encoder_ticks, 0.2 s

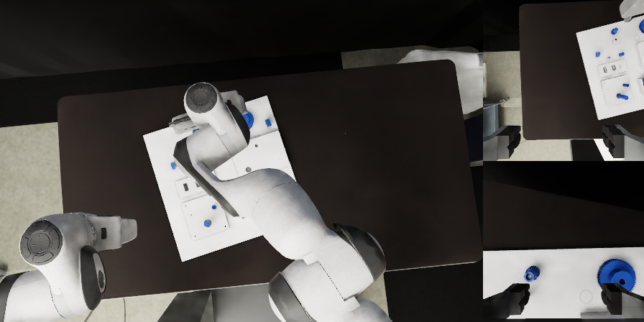R joints 27 49 1 -83 -2 133 62, 644 81 81, 2 -1 -100, 20 -98 2, 70. L joints 5 -25 9 -151 6 128 57, 380 350 292, 2 1 -100, -3 -100 -2, 78. Camera 402 23 1285, 10 -1 -99, -10 -99 0
2356,2610,2054,1106,2025,3560,2757,70,2105,1769,2156,326,2113,3503,2695,78

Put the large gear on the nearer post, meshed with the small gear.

2281,2563,2064,1013,2034,3597,2673,71,2105,1769,2156,326,2113,3503,2695,78
